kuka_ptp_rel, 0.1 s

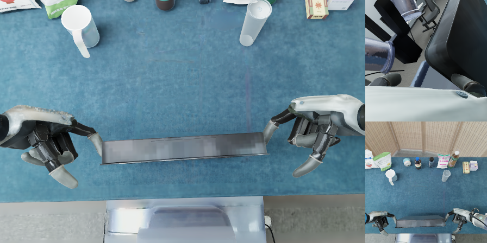R joints 21 -27 56 -119 -35 -32 23, 208 -156 261, -63 74 -23, 67 38 -64, 74, tips -24 83 121, -44 148 131, -35 75 73, -49 70 65, -64 71 56. L joints -47 -22 -28 -118 23 -35 -20, 189 158 265, -56 -80 -23, 60 -19 -78, 80, tips 13 79 130, 29 149 142, 37 67 97, 46 70 74, 63 69 66. Camera 147 2 700, 26 0 -97, 1 -100 0

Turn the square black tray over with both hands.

R: PTP_REL {A1 4.92, A2 -1.98, A3 -2.22, A4 4.44, A5 -0.35, A6 -5.23, A7 2.72}
R: GRIP(81.3)
L: PTP_REL {A1 -2.09, A2 -2.65, A3 0.63, A4 4.72, A5 -0.01, A6 -5.02, A7 -1.30}
L: GRIP(85.9)
